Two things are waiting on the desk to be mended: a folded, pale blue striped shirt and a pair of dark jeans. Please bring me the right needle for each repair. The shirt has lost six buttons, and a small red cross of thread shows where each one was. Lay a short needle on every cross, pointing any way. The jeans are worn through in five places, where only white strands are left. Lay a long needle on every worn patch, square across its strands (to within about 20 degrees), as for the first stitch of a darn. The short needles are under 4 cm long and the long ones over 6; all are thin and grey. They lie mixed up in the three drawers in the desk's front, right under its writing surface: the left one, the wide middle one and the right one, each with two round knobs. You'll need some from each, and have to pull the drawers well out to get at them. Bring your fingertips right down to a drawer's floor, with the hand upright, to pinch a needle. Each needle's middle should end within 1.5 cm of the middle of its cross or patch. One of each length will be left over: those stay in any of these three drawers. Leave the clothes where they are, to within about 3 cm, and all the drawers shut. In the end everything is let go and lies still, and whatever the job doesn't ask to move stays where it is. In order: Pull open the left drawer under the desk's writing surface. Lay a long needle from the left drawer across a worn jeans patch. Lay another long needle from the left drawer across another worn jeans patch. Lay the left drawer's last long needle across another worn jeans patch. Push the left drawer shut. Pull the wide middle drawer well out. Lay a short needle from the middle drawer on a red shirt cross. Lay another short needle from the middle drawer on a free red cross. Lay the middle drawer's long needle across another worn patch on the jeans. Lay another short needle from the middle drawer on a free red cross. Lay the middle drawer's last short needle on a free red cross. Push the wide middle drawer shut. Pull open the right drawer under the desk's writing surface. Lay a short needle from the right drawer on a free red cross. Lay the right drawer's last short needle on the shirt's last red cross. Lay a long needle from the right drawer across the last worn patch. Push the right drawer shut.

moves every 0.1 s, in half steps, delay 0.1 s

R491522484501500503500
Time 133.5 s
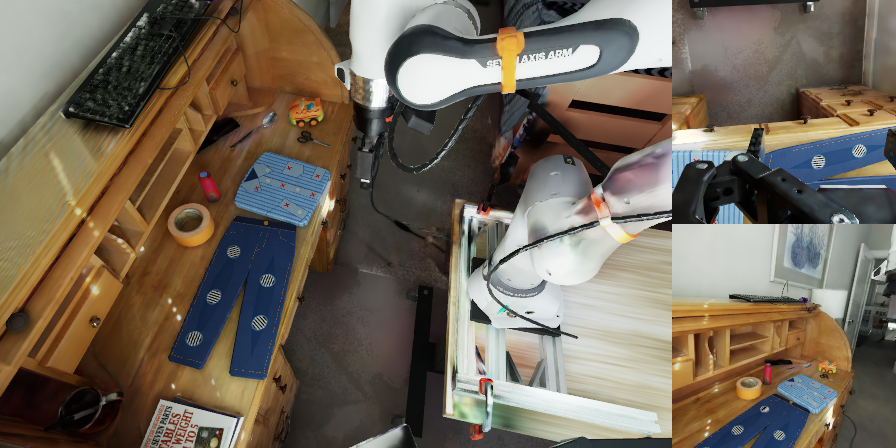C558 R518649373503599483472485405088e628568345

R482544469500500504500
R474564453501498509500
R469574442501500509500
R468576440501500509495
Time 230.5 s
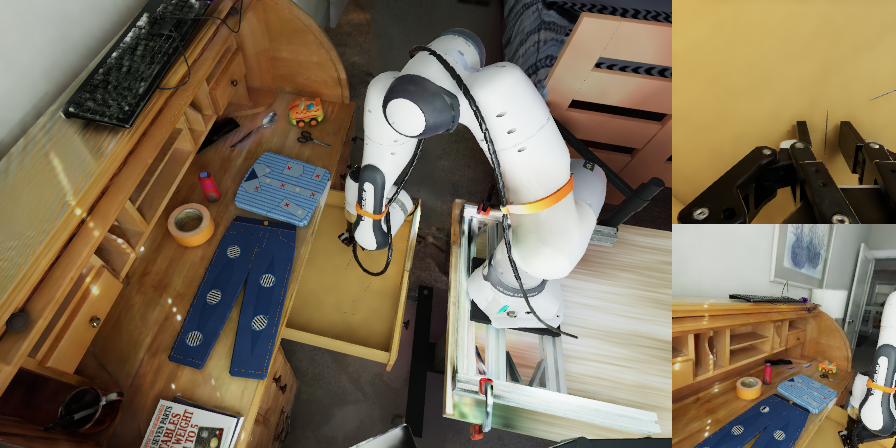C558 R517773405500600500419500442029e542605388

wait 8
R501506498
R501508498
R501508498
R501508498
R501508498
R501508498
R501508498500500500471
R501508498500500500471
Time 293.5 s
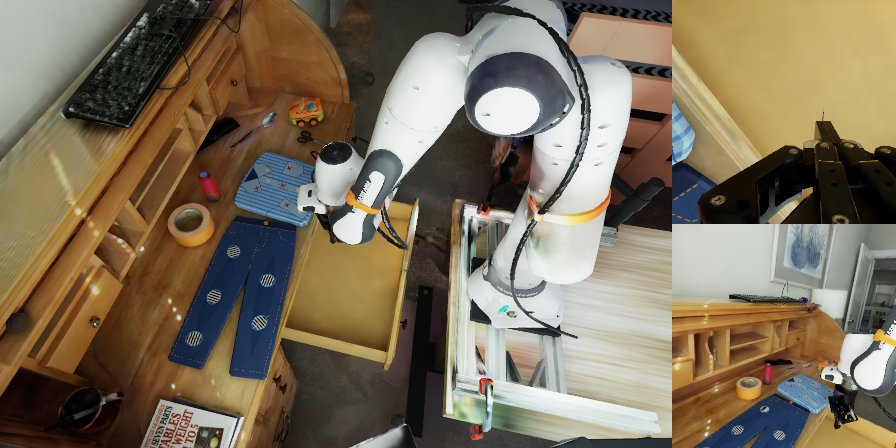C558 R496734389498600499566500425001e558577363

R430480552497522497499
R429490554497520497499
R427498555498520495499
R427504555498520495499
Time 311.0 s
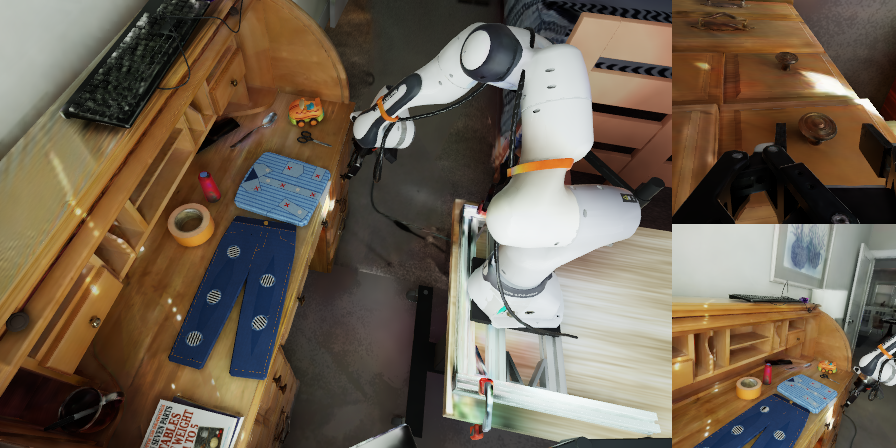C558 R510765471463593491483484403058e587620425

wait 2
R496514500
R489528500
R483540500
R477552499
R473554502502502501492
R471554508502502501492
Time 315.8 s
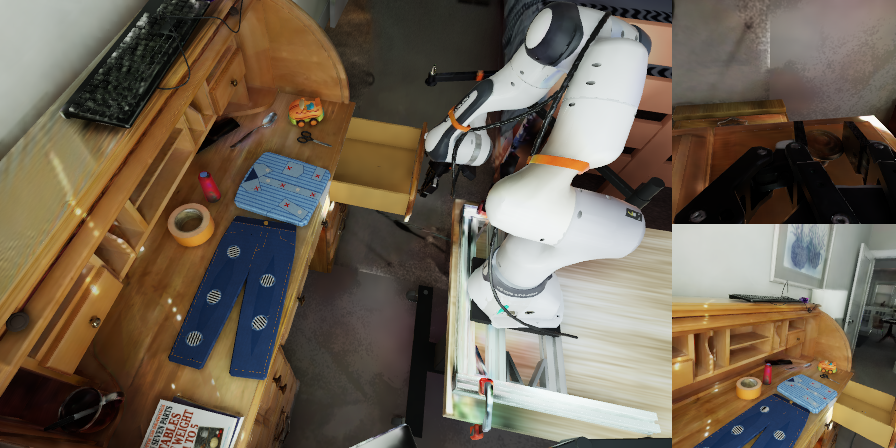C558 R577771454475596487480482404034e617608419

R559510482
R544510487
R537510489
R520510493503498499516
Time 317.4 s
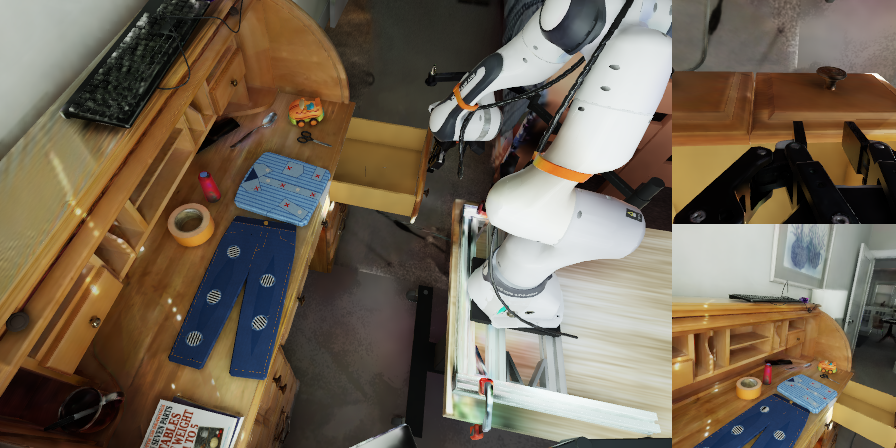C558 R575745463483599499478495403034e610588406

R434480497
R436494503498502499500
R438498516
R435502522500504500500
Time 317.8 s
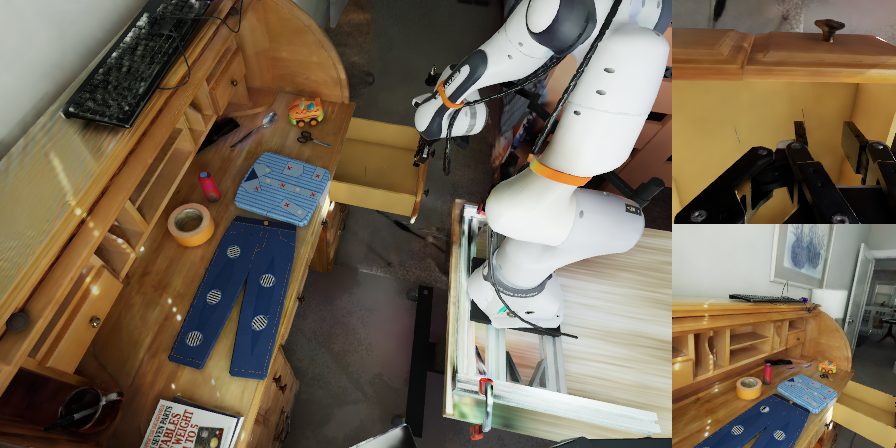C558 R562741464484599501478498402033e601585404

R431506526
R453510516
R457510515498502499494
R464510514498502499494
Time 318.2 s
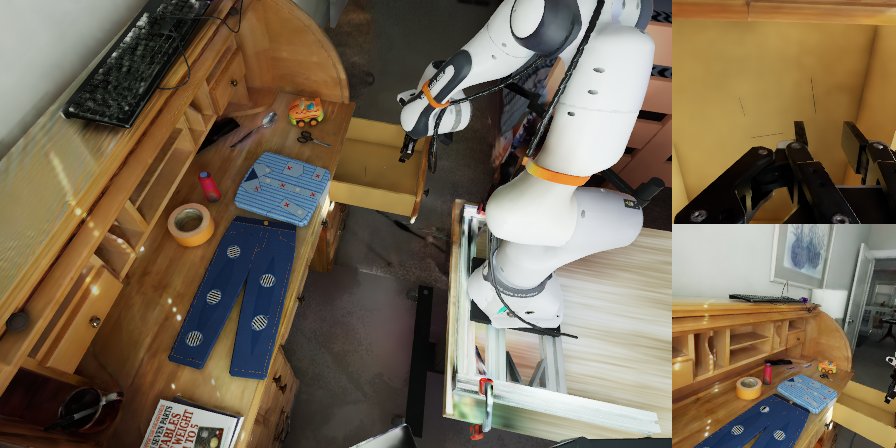C558 R552741468484599503478499402031e596587406

R464510516
R475508509
R479508509
R484508507498502499500
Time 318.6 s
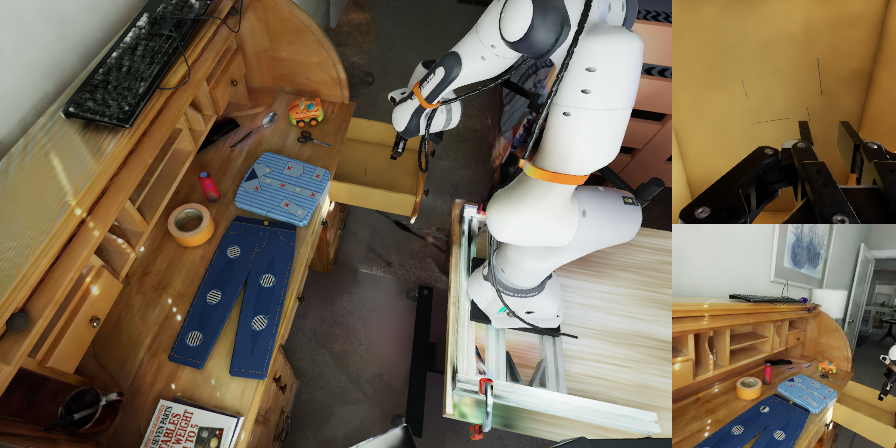C558 R546741471483598504478500403027e593589407

R487506506
R488506504
R488506504
R490506503
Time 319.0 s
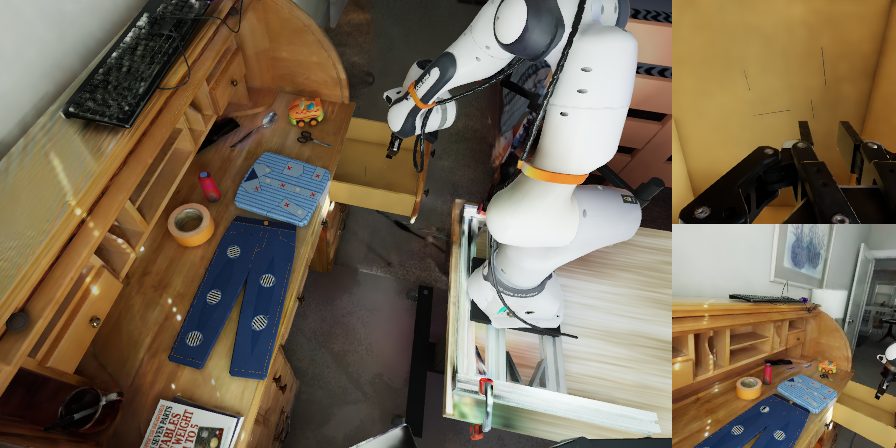C558 R543741472483598505477501403027e591590408

R490506503
R493506501
R498504499
R503504497
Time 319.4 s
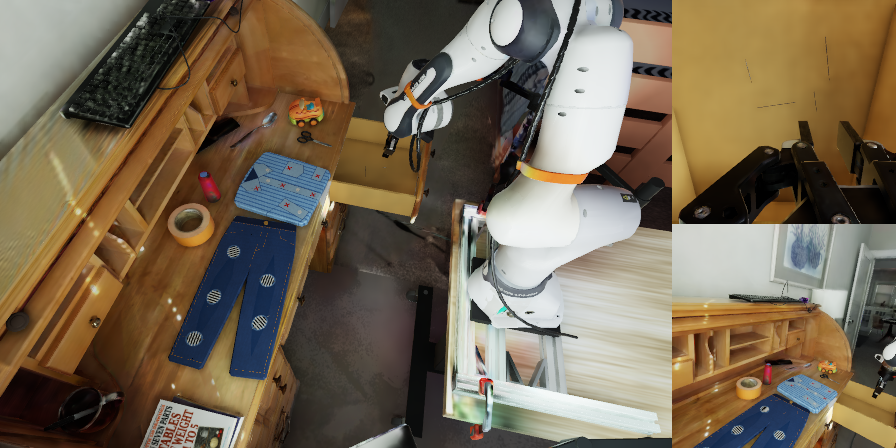C558 R540741473483598506477502403027e590591408

R509504495
R511504494
R511504494
R509502495
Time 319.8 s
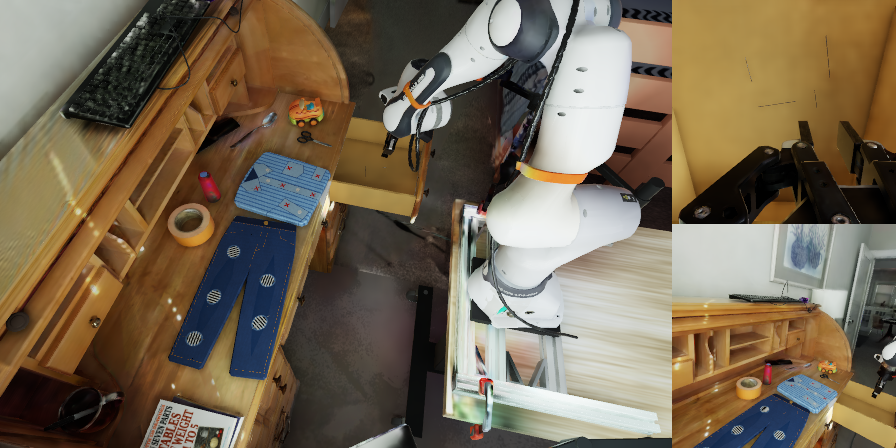C558 R540742473483598505477501403027e590591409

R506502496
R503500497
hold
hold
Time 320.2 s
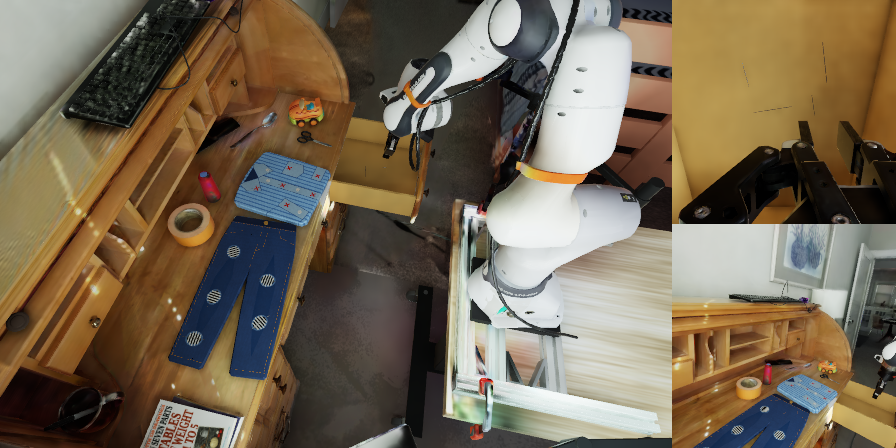C558 R541742473484599504477500403027e589591409

hold
R499524514499496491500
R497548529497490481500
R492570542497484475500
R484584552497482475500
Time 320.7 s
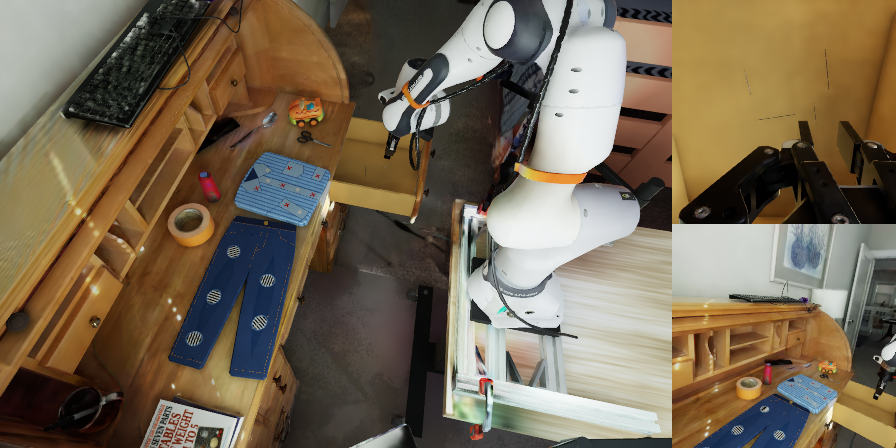C558 R542745474489599502479499402027e587593410

R482592555499482480500
R485596559500482485500
R490596563499482491500
R492596564500482496500
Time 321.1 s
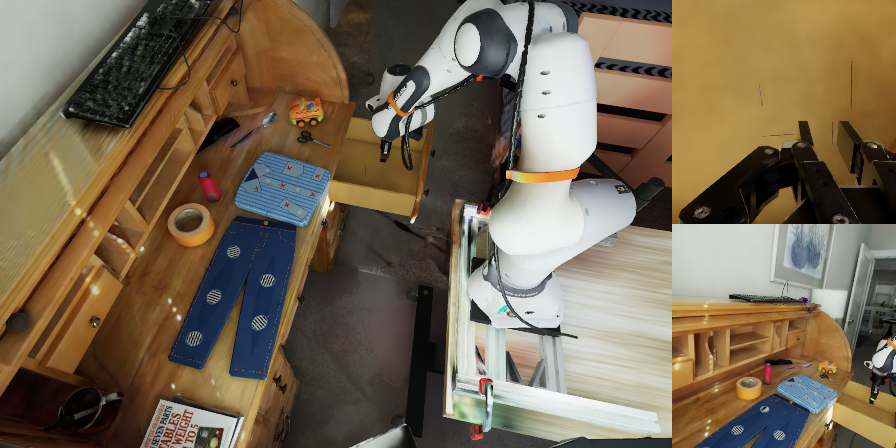C558 R540758481499600500488500401027e579605416

R498594564501482498500
R504588560500484500500
R503570546502486501500
R504560538502490501500
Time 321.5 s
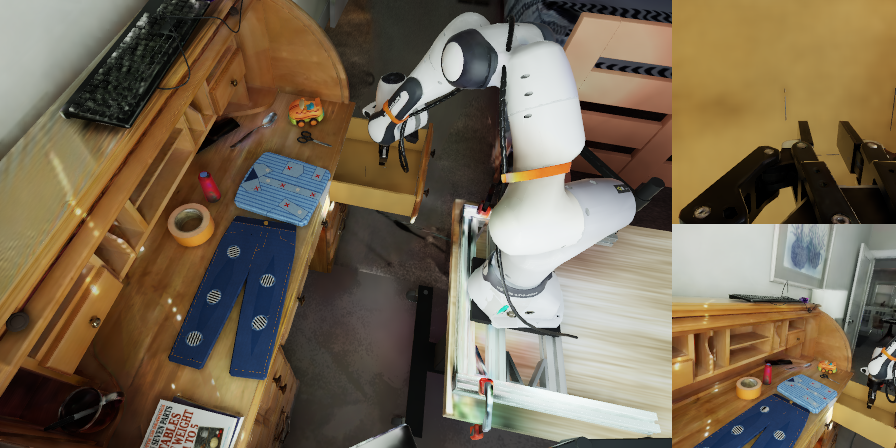C558 R541768487501600499492499400027e578616421

R503550529502492501500
R505544526502492501500
R504540523501492503500
R503534519501492503500
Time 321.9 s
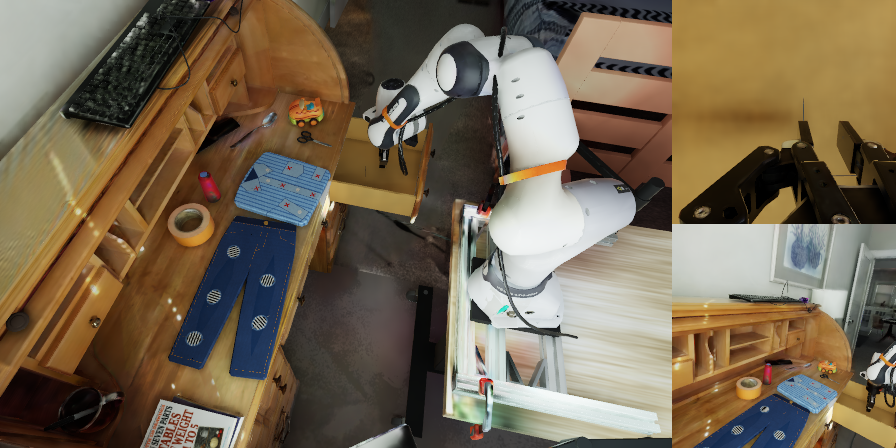C558 R542776490501600499494500400027e577624423

R500528515501494503500
R499524513501494503500
R498520510501494503500
R498518510501494503500
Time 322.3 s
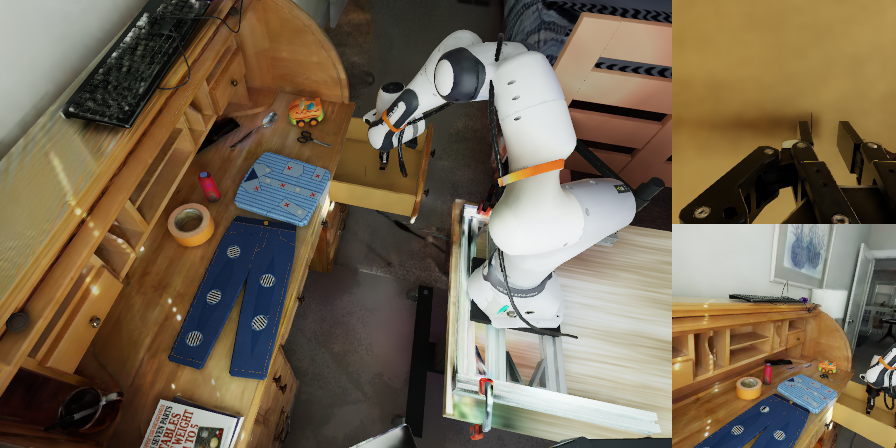C558 R542779491501600499494499400027e577627424

R499518508501494503500
R499520508501494503500
R499516508501494503500
R499512508501494503500
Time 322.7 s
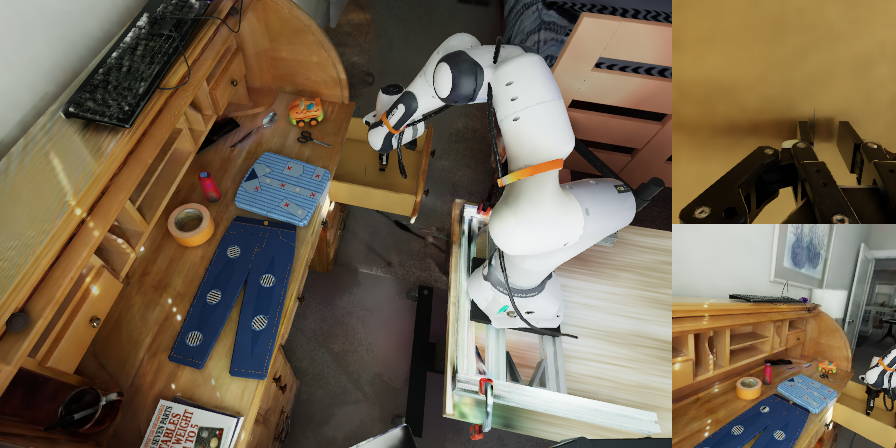C558 R542781491501600499494499400027e577629425

R499508508501494503500
R499504508502494501500
R497504507502492501500
R498502506502494501500
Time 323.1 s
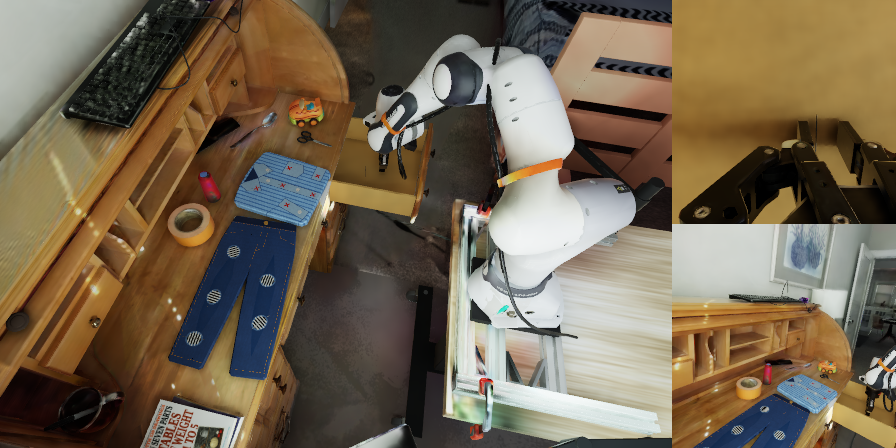C558 R542782492501600499495499400027e577630425

R499502504
hold
hold
hold
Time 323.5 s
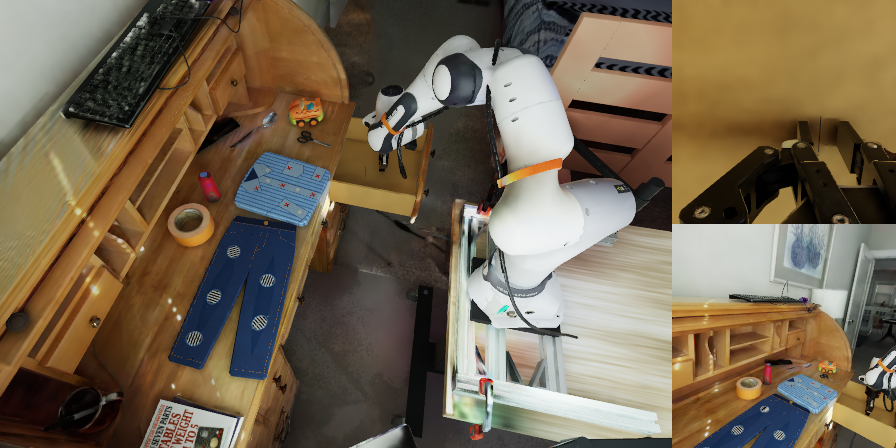C558 R542782492501600500497500400027e577630425

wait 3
R500502500
R498504499
R498504499
R498504499
R498504499
R498504499
R498504499501500503473
R498504499499500502473
R501506498499500502477
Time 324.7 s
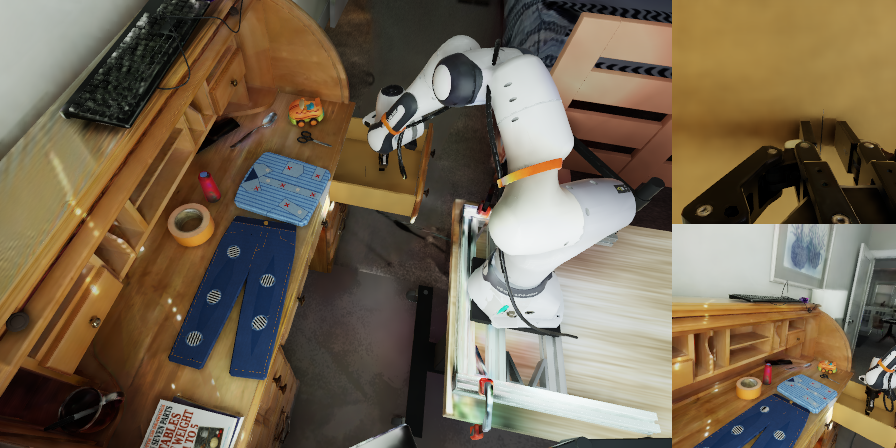C558 R542782493500600500497500400014e577631425

R501506498500500500486
R501506498
R501500496
R501482496
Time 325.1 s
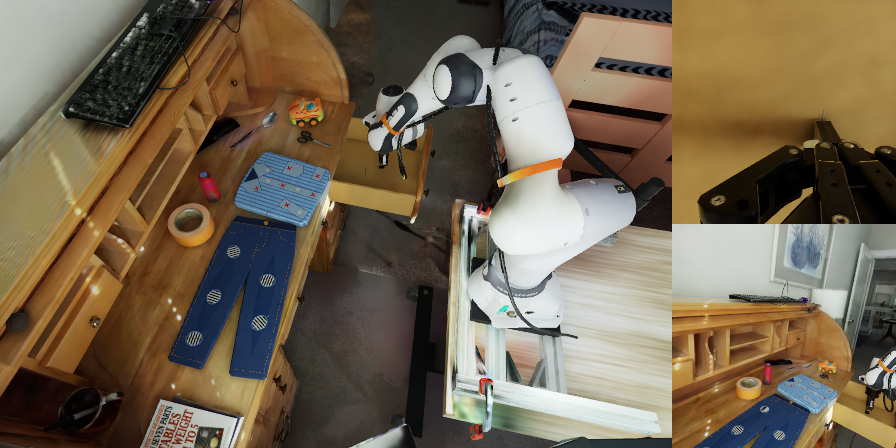C558 R542782493500600500497500400001e578630425

R501466496
R494422487
R489380478
R485342468
R493362465
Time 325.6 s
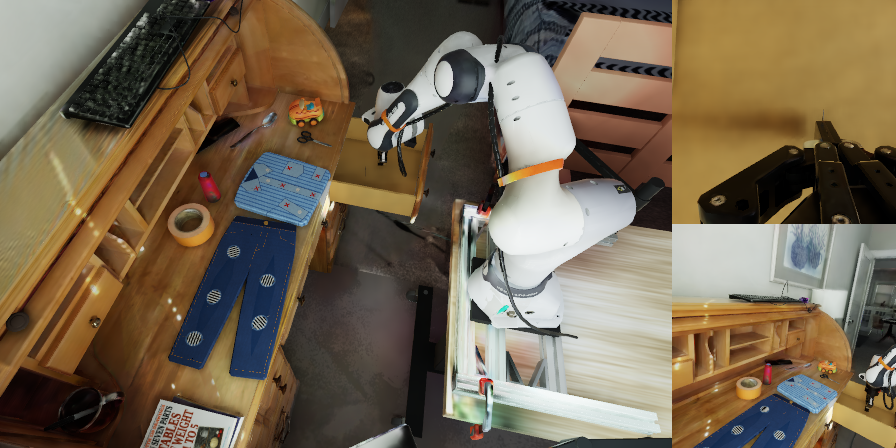C558 R539775494499600502498502400001e578625424

R500354452495502496499
R503352443493504495499
R501340438491506494499
R505370444491506494499
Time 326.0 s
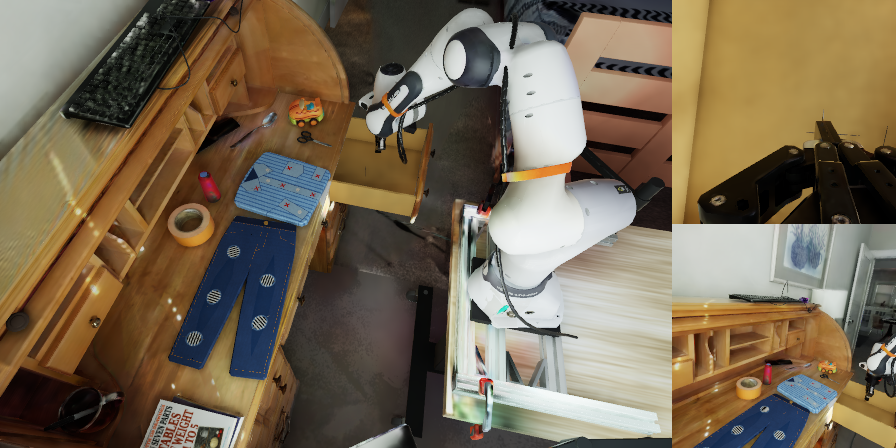C558 R536757493498600504500504400001e579612419

R509406450491506494499
R514446454493508497499
R514472458493508497499
R512480464493508497499
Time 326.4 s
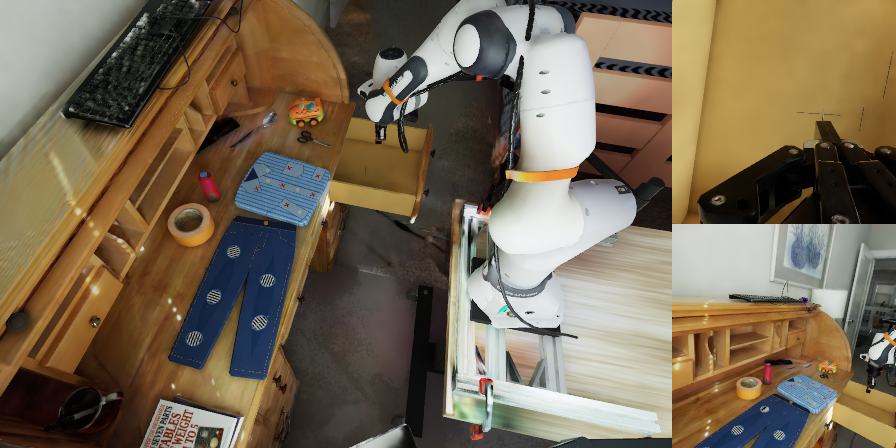C558 R536748490499600503500503400001e580603415

R510478470493508497499
R507476477494506498499
R504476484
R502484490
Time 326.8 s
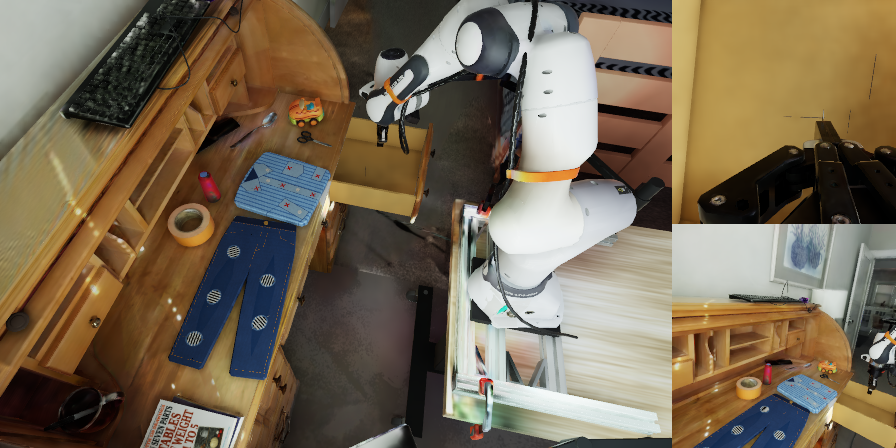C558 R537746487500600500497500400001e580601414

R502492494
hold
R499506502
R499508504
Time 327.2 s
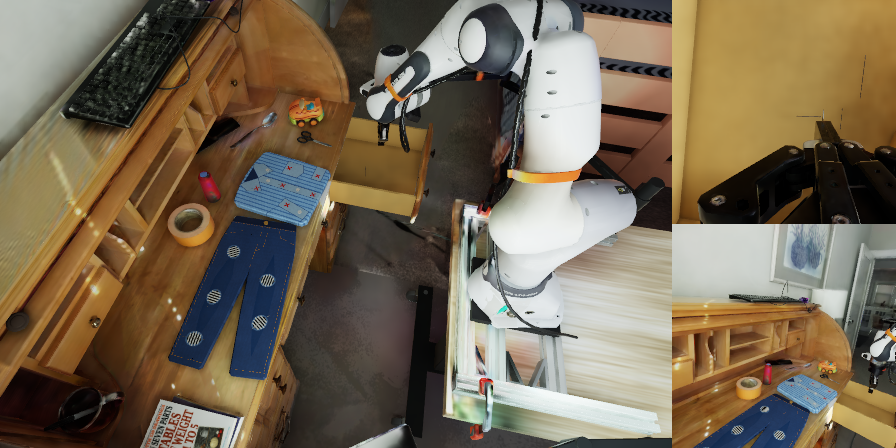C558 R538745486500600500497500400001e580599413

R498506506
R498506506
R498506506
R498506506
R498506506
R498506506
R482492486
R464476466
R462474465
R454460447
R454450437
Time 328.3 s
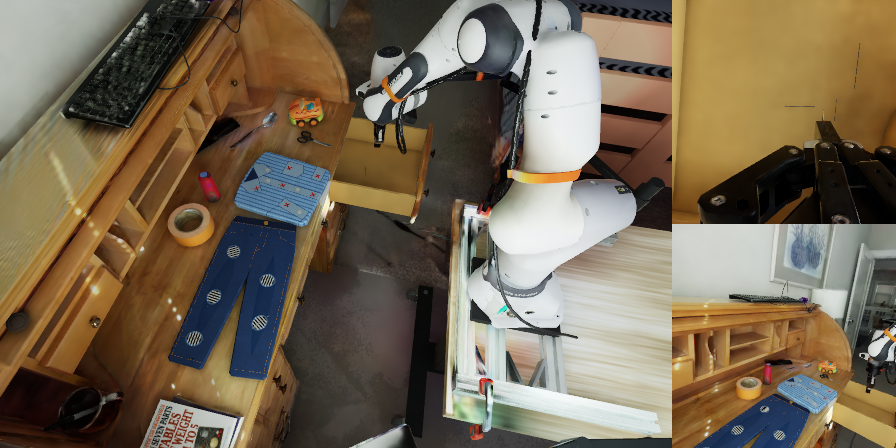C558 R533744483499600499497499400001e579599412

R467450442
R465444437
R465442430
R474450440
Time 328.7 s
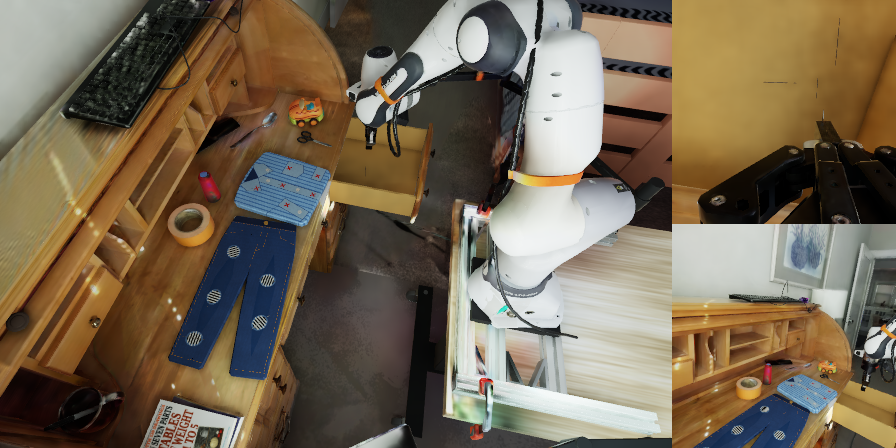C558 R525739476499600500497500400001e577594408

R468448434
R465444430
R474452440
R466454435
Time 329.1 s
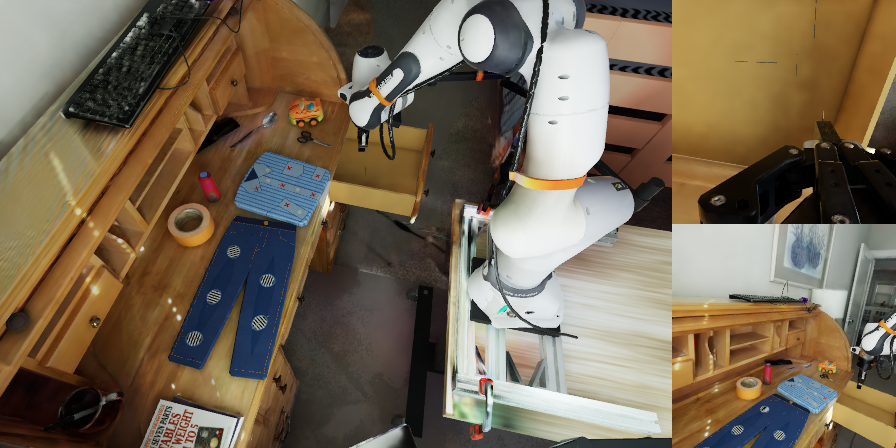C558 R519735469499600500497500400001e575591404

R460456432
R470466445
R462470444
R453474445
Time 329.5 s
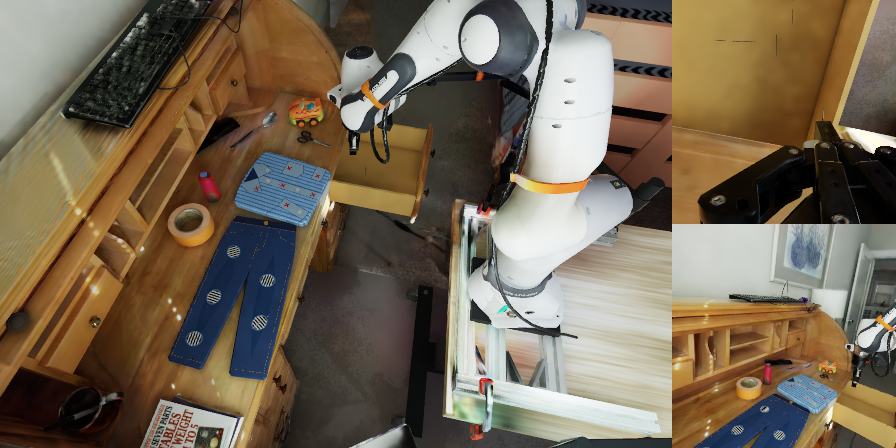C558 R511730462499600500497500400001e573588399

R441480442
R431486440
R425490444
R422494452
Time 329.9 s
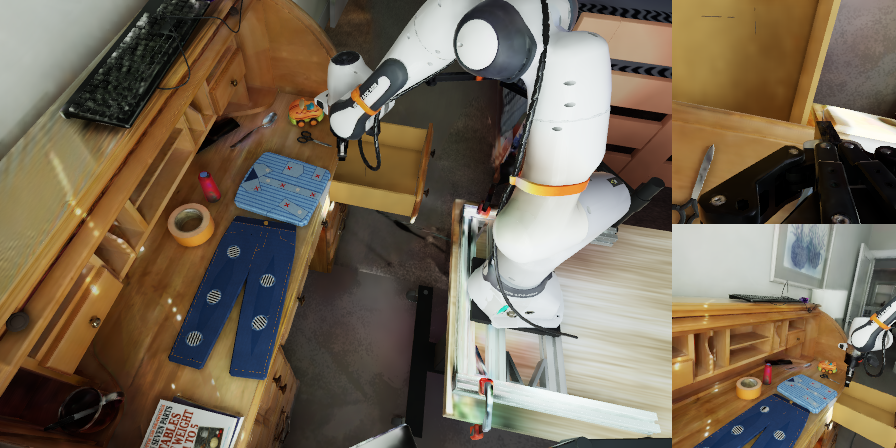C558 R501729453499600499497499400001e569587396

R445494471
R449502477
R453508483
R452512485
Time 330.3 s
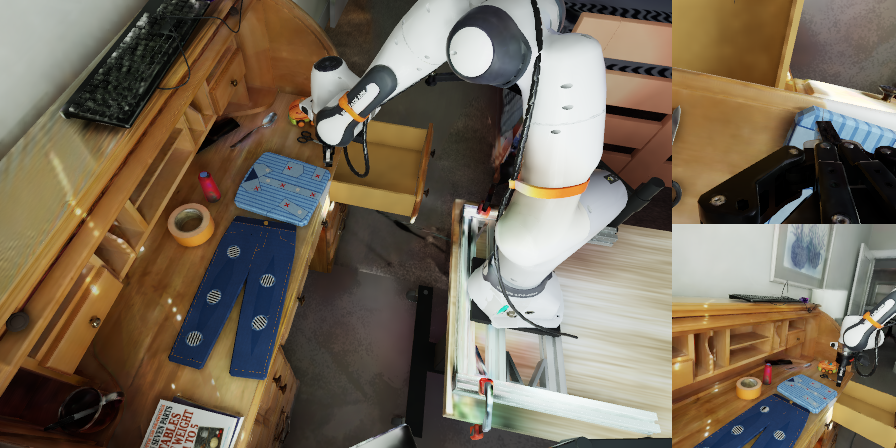C558 R493729448499600499497499400001e565588395

R461510489
R473518493
R483522500
R488526502
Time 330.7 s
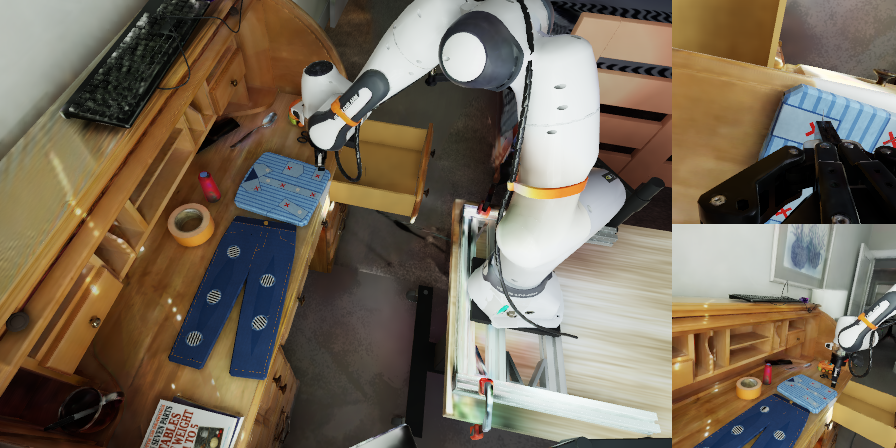C558 R488730445499600498496498400001e563590395

R490526504
R489524506
R487522506
R487522506505498498499
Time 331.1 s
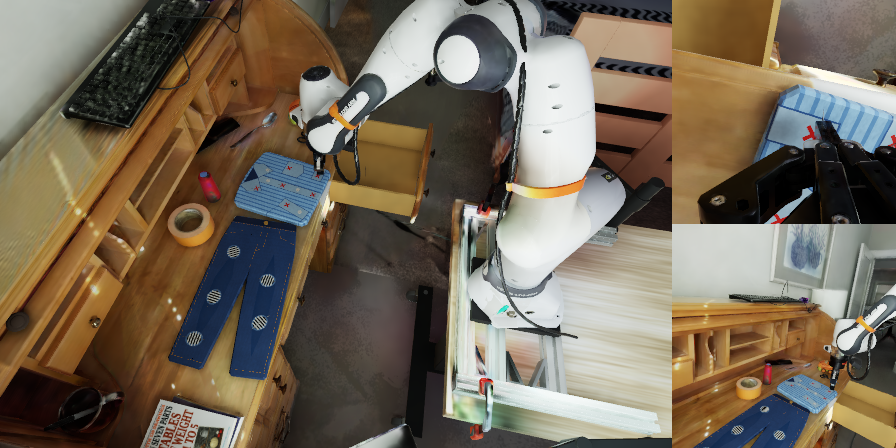C558 R488733445499600497496497400001e562592396

R486520507505498498499
R488514508507498499499
R491510512507498499499
R492506510506498500499
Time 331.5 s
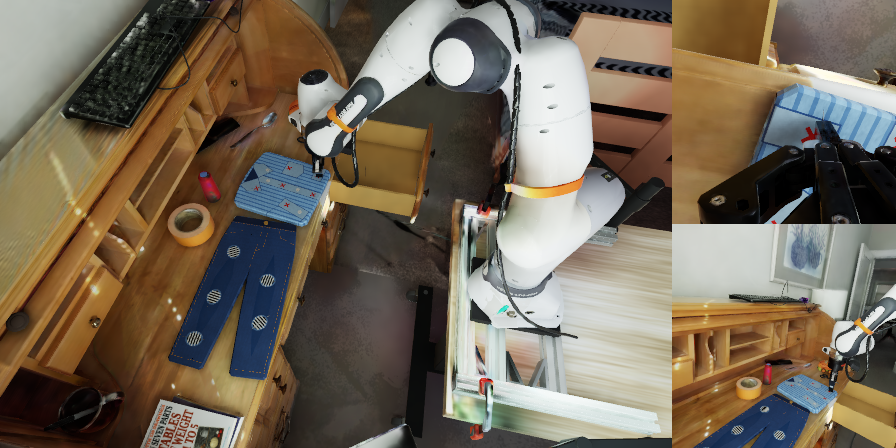C558 R487736444500600497496497400001e561593397

R494504510506498500499
R494502510506498500499e487502490
R494502510506498500499e487502490
R493502508
